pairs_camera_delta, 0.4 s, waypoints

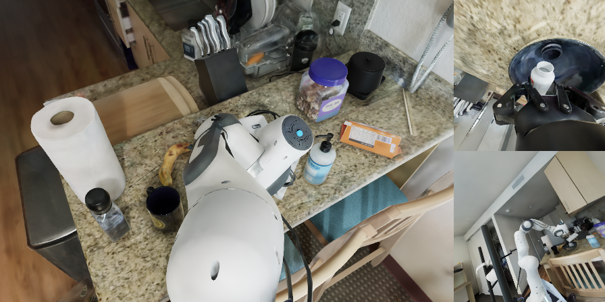R 17 50 879, -31 24 92, -46 81 -37, 50. Camera 788, 0 -61 -79

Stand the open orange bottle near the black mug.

position x=-47 y=-39 z=-73 rotation rx=-1.9 ry=+9.6 rz=-16.3 grip=-40
